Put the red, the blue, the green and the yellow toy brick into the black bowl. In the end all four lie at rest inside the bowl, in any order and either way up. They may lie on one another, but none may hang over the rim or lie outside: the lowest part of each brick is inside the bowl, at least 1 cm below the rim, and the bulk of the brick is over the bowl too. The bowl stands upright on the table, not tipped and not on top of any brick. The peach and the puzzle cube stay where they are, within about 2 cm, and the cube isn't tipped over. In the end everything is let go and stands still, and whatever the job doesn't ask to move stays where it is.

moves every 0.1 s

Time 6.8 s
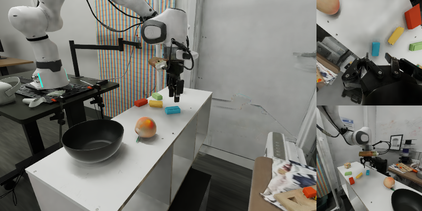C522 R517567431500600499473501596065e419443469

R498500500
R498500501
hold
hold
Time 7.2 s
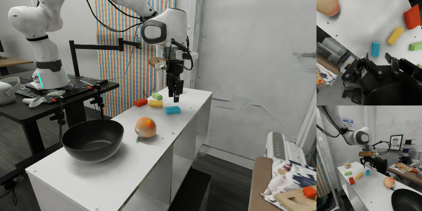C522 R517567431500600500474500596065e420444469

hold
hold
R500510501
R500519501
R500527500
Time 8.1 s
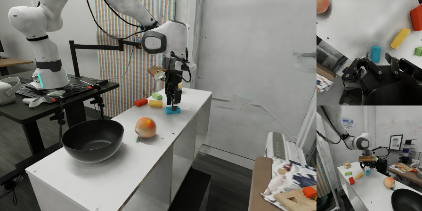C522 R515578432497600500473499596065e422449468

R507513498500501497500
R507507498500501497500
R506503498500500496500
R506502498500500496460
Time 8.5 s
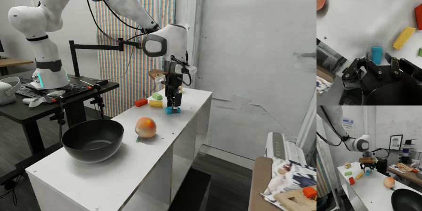C522 R516581432497600500473500596064e423451468

R505501499500500497460
R504501499500500497460
R504502499500500497460
R503502500501500497460
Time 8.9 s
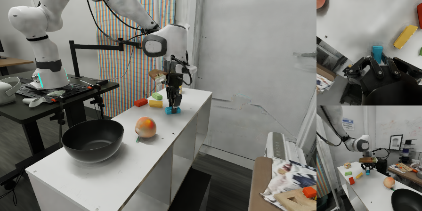C522 R517581432499600499474501596033e423451468

R501502500501500498466
R498490499501500499468
R496478498501500500468
R482464483501500500468
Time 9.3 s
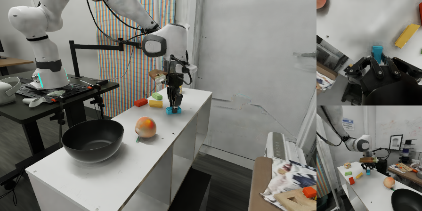C522 R518579430500600499475501597032e422450467

R468451468
R450447452
R437447443502498502490
R430453442502498503490
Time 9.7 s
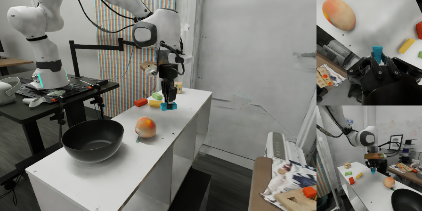C522 R511569416502600498476503597032e417443463

R428458444502498503490
R429463446502498503490
R430467447503497502490
R432471447503497502490
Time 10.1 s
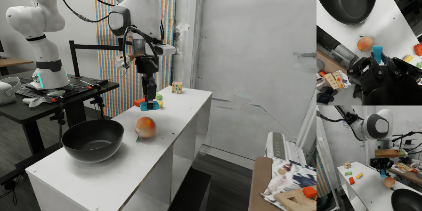C522 R492559394501600497476503597032e407434456

R433473446503498502490
R434477445503498502490
R435481445503498501490
R440487448503497501490
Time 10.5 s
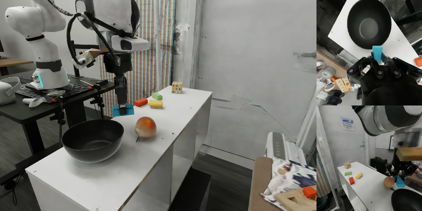C522 R470554370501600498476502597032e399431449

R444493450503497501490
R456502460503497501490
R467509467503498501490
R482515481502498501490
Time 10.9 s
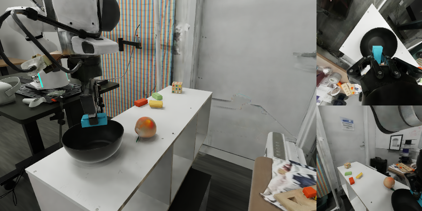C522 R455555357501600499476502597032e394432443

R493518490502498501490
R501512496502497501490
R504505498
R505500497
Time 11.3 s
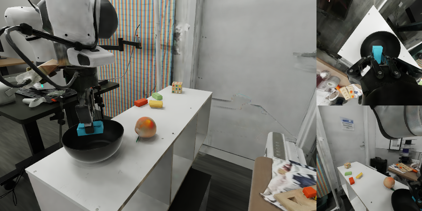C522 R453560355499600500475500597032e395435441

R504497498
R503496499
R503496500
R502497500
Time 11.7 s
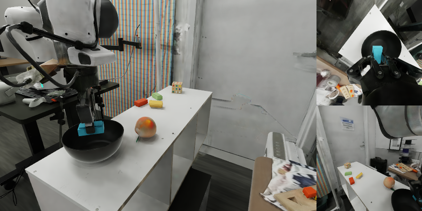C522 R454559354500600499474501597032e395435441

R501498501
hold
hold
hold
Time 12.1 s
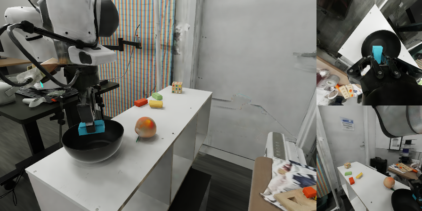C522 R455559355500600500473500596032e395435441

hold
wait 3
R499510500
R499520500
R499531500
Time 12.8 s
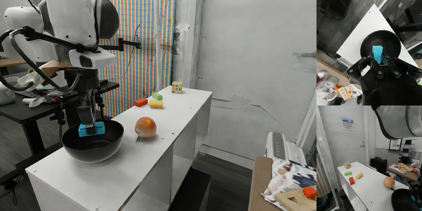C522 R454561356499600502473498596032e396437440

R500538498
R502538496
R503536495498500498490
R504529495498500498490
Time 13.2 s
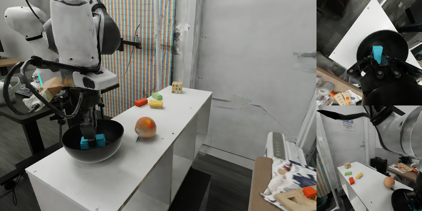C522 R453571356498600502474497596032e398441438

R504524494498500498490
R504517494498500498490
R504512494497500497490
R504506494498500497490
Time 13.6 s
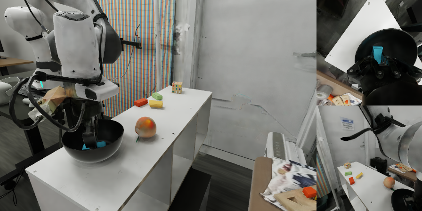C522 R453578356498600502473498596032e400445436

R503503495498500498490
R503501496
R503501496
R503501497498500498514
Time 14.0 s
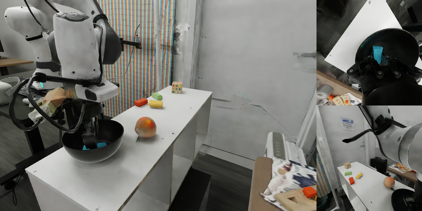C522 R454578356498600502473498596032e400446436

R502502497498500498510
R502502498498500498510
R500502499499500499505
R499489500
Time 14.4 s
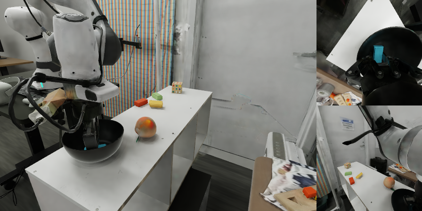C522 R455579355500600500474500596042e399446436

R498477501
R501457506500501500500
R502440512
R510438537501504501500
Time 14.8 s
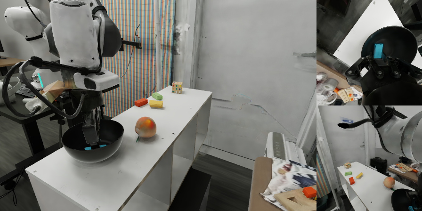C522 R457570353502600499474502596042e398442438

R517443561502507502500
R523457583502510503500
R525469593502511504500
R523479595501513504509
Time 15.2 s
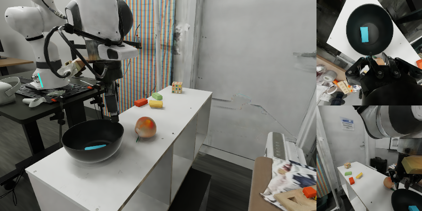C522 R467559370503600500480500598042e398432447

R520485591500514504509
R519490587499515503512
R520492583498515503505
R521496582498515503509
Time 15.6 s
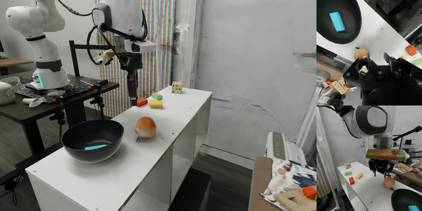C522 R480557401501600502493498600056e400426460

R522498581498516502505
R523502579498515502508
R524504578498515502500
R522508572498514502506
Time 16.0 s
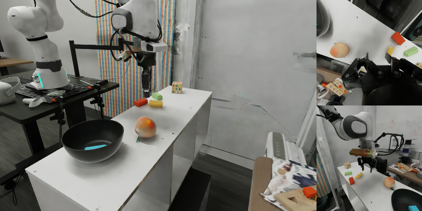C522 R490559426501600502506498600065e404425469

R522512566498514501500
R517518551498512501500
R513523539498511501500
R507523522498509502500
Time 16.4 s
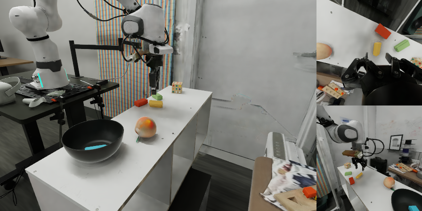C522 R497564444501600502516498599068e408426475

R504522511498507502500
R502513503498505501500
R502506499498504501500
R502501498498503501500
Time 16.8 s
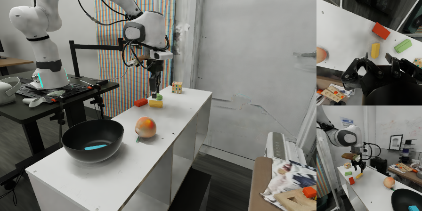C522 R497568446501600501518499598068e410429476

R501499499498503501500
R501499499498503501500
R500499499498503501500
hold
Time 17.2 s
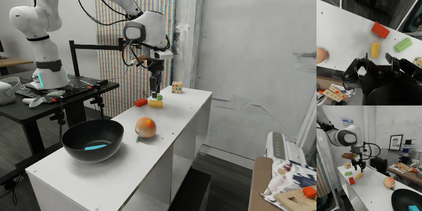C522 R498568446501600501520499598068e410429476

hold
R499500498
hold
hold
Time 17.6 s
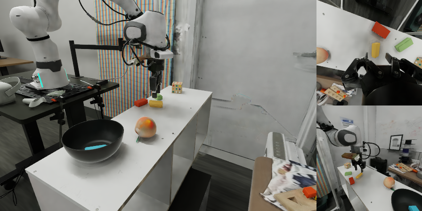C522 R498568446500600499521501598068e411429477

hold
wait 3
R499509502
R499517503
R500525503501501500500
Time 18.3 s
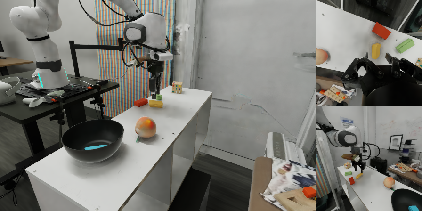C522 R497570446499600499521501598068e412430477

R502529503
R504527502
R505524502
R506518502
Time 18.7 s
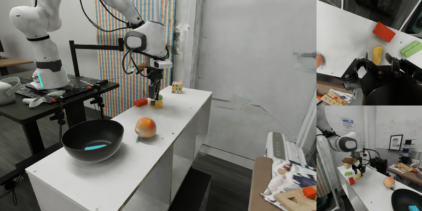C522 R496577446498600499521502598068e415434476

R506512502501501497500
R506507502501501497460
R506503503502502497460
R505501503502502497460
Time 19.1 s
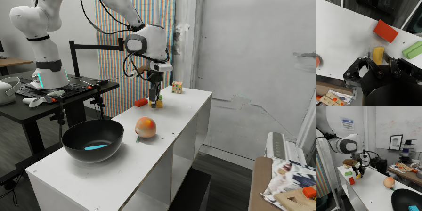C522 R496580446498600498521502598055e416436476

R505501503502501497460
R504501503502501498460
R504501503502501498463
R503501502502501498464
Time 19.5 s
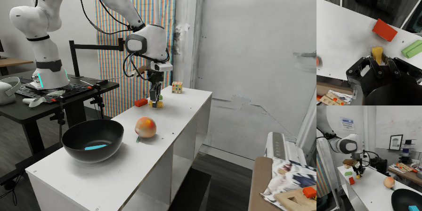C522 R497580446499600499522501598037e416436476

R502502501501501498464
R500492498
R497483496
R486475480500501500490
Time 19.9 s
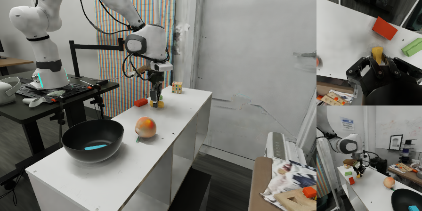C522 R498580445500600500524500597037e415435475

R476468464500502500490
R463464447500504501490
R452462438501506502490
R446463436502507502490
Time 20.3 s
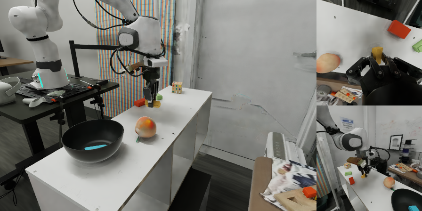C522 R492572428502600498530501595037e411431470

R444465437502508502490
R445467440502509502490
R446469442502509502490
R448472443502509502490
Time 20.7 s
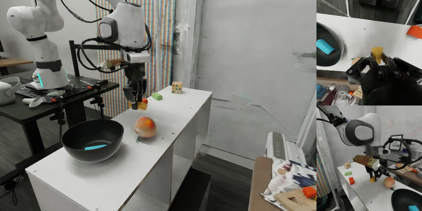C522 R478565405502600498541501591037e404427463

R449473443502509502490
R450475442502510502490
R452476440503510502490
R457480443503509501490
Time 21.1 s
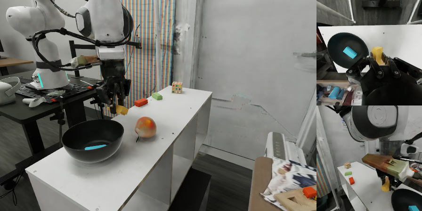C522 R463560384501600498552501585037e398426457

R462483447503508501490
R469490456502506501490
R475496464502505502490
R484504476502503502490
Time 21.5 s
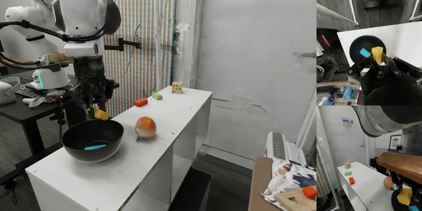C522 R453557369501600498560501580037e395426452

R491508485502501502490
R496507494
R499503498
hold
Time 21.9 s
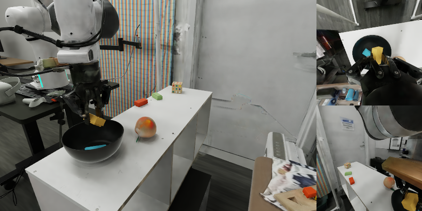C522 R452559366501600499561501579037e396429450

R499497501
R498496501
R498496502
R498496502
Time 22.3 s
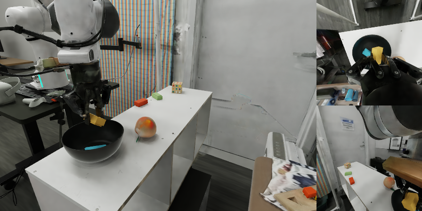C522 R452559366500600499560500580037e396429450

R498497501
R499498501
hold
hold
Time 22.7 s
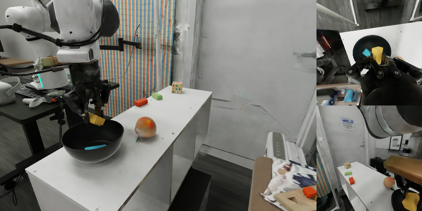C522 R452559366500600500560500580037e396429450

hold
hold
hold
hold
R499509501500498500490
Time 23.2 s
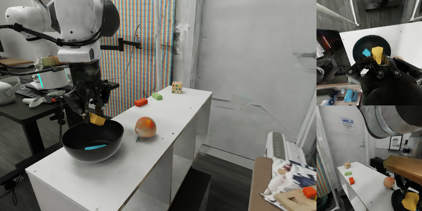C522 R452558366500600500559500580037e397429450

R499519501500495500490
R500530501500492500490
R501538500500491499490
R503539497499493499490
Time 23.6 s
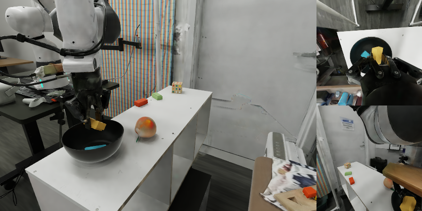C522 R451564368498600501554500584037e398431449

R503537495499496498490
R504531494498498498490
R505525493498499497490
R506519493498499497490
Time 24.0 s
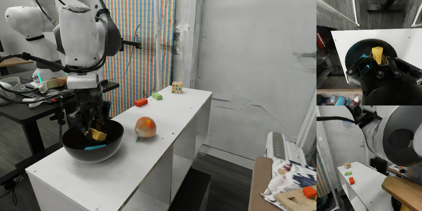C522 R450574368498600501552500586037e401436446

R506514493499499497490
R506509494
R506506494
R506504494
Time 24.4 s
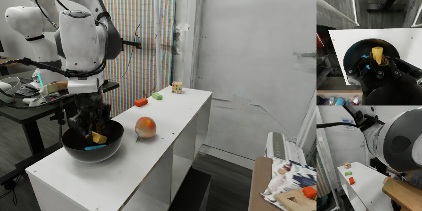C522 R450576368498600502551500586037e402437445

R506504495
R505504495498500498514
R504504496498500498510
R502504497499500499510
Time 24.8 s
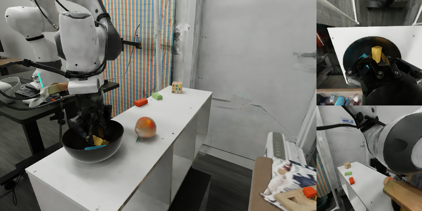C522 R452577367500600500551500586044e401438444

R501503498500500500505
R500490499
R500477499
R499457501500498500500
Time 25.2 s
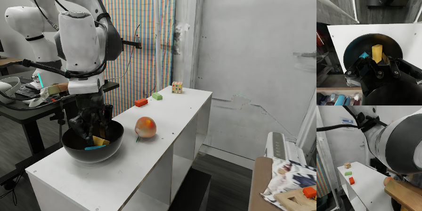C522 R453575365501600499551500586047e401437444

R496440504501495501500
R497438521501488502500
R500443538501482503500
R505460564501476503500
